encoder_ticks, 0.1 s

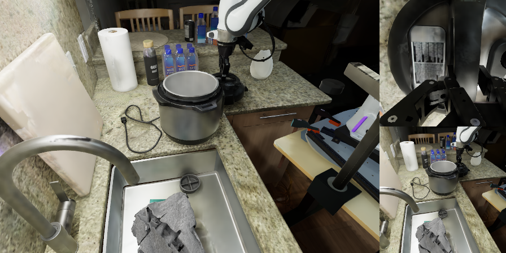R joints 36 26 -5 -115 7 141 -40, 316 -511 104, -1 2 -100, 38 92 2, 30. Camera 852 241 555, -33 -69 -64, -90 43 -1
2457,2340,1994,738,2124,3652,1589,30

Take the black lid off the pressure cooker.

2463,2348,1992,722,2121,3690,1596,0
